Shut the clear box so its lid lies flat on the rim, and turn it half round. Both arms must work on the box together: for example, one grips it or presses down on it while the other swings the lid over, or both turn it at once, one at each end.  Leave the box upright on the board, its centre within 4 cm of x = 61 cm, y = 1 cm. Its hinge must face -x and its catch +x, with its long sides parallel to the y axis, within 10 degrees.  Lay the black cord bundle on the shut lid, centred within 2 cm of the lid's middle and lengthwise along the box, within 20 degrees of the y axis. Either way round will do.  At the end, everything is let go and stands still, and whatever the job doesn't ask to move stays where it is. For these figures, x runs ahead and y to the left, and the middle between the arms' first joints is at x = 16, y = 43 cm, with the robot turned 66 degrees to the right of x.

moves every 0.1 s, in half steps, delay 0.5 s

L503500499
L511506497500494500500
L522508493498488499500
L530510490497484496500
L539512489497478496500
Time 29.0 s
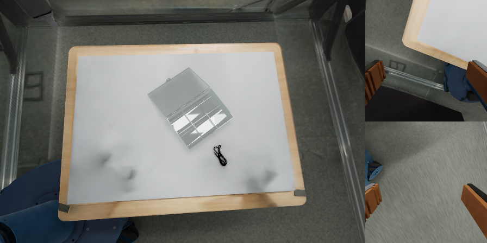C577 R518590135525596515591483462068 L424615343500600503542503409068

L548514484496474498500
L557518480495472497500
L564522476493468496500
L568526472493464496500
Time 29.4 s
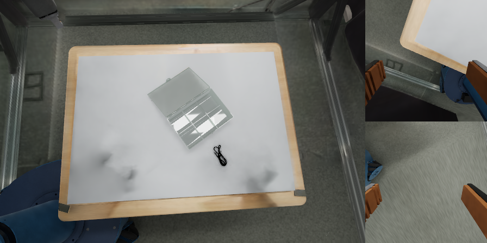C577 R518590135525596515591483462068 L428615342501600502550501414068

L574530466493460496500
L576534460493458496500
L578538457490458497500
L579542451487458498500
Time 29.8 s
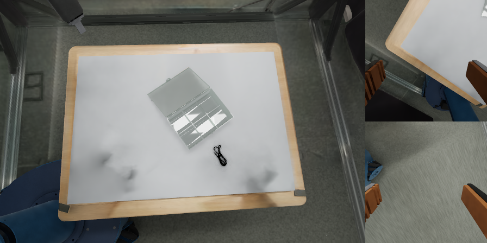C577 R518590135525596515591483462068 L438618339503600498567497426068

L577546445487456498500
L576548440487456500500
L573550436487456500500
L570550433487456500500
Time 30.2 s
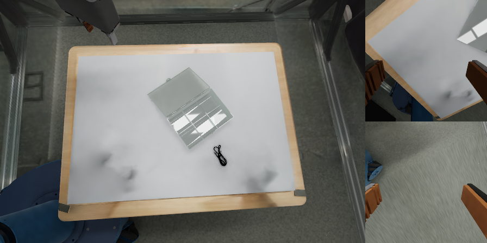C577 R518590135525596515591483462068 L457625331508599493590490457068

L563550429486458502500
L558550426485460503500
L552548428485462503500
L545546429486464502500
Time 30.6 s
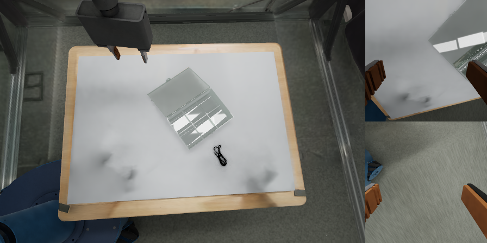C577 R518590135525596515591483462068 L474634320512598487599487494068

L540542431486468502500
L533538436487472503500
L527534442489476503500
L522530448489480503500
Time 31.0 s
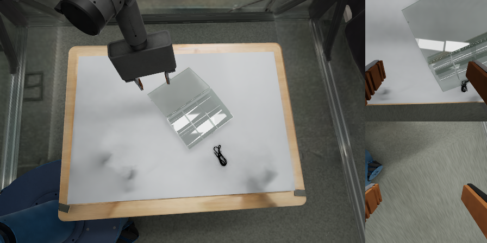C577 R518590135525596515591483462068 L488644306516597481595490529068

L516524456490484502500
L510516467493488501500
L504510479497494501500
L499506488
